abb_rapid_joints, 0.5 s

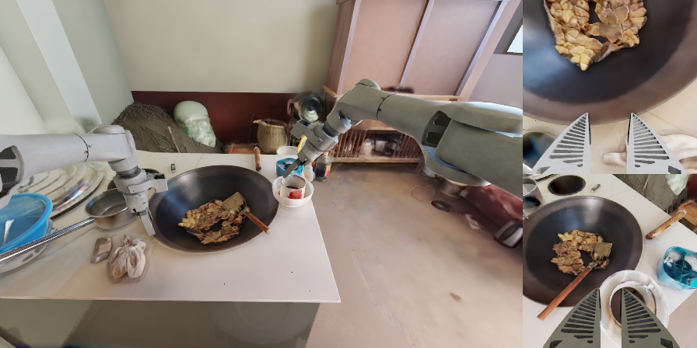R joints 37 -22 -87 -44 44 -44 52, 744 -84 176, 30 44 -85, 83 -56 0, 34. L joints -35 51 104 -63 -20 39 -63, 595 428 33, 5 3 -100, -87 -48 -6, 67. Base. Camera 46 23 621, 84 0 -55, 0 -100 2
T_ROB_R: MoveAbsJ [37.1,-22.5,-86.7,-43.5,44.4,-43.8,52.3], vmax, fine, tool0;
T_ROB_R: g_MoveTo 34.4;
T_ROB_L: MoveAbsJ [-34.5,50.6,103.9,-63.2,-20.2,38.8,-63.5], vmax, fine, tool0;
T_ROB_L: g_MoveTo 66.5;
Set_base [0.0,0.0,0.0];

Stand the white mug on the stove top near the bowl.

T_ROB_R: MoveAbsJ [32.1,-22.9,-86.6,-42.9,44.3,-39.5,49.2], vmax, fine, tool0;
T_ROB_R: g_MoveTo 33.9;
T_ROB_L: g_MoveTo 67.7;
